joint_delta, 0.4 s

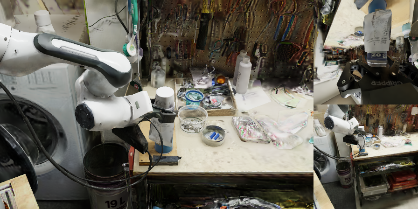R joints -23 -13 19 -138 123 156 -129, 609 -22 209, 88 24 -41, -26 97 0, 88. Camera 117 -809 913, 40 70 -60, 87 -50 0

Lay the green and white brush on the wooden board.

R505452487465465495543501
